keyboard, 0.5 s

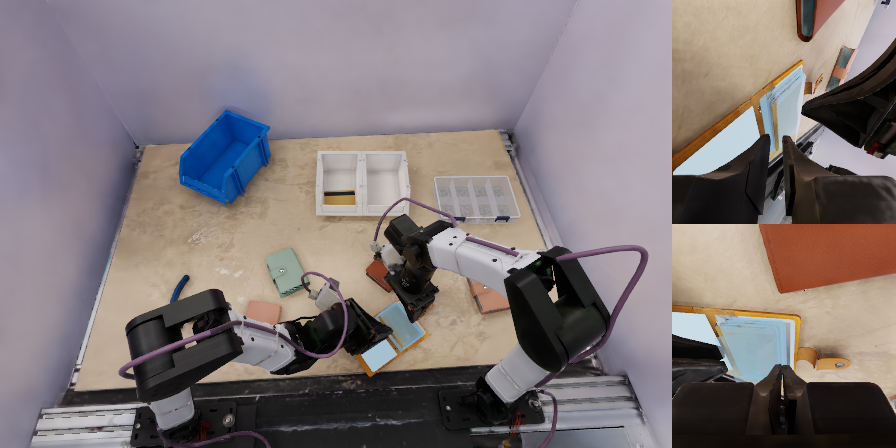R 161 834 290, -12 99 -10, 83 15 54, 0. L 95 837 254, 67 58 47, 48 -81 33, 12. Camera 864, -1 84 54, 100 1 0

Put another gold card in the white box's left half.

L> d3 f3 w2 x1
